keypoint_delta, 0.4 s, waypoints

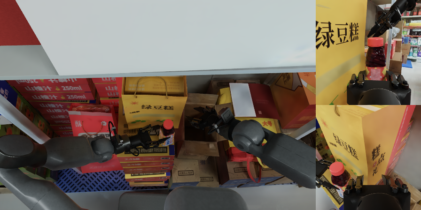R 158 1011 451, -49 68 55, 72 -3 69, 52. L 57 1097 398, 90 22 37, 38 0 -93, 54. Camera 1077, 2 90 43, 100 -2 0

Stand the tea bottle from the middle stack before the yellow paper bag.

R500500500 L502499501485499536516499461
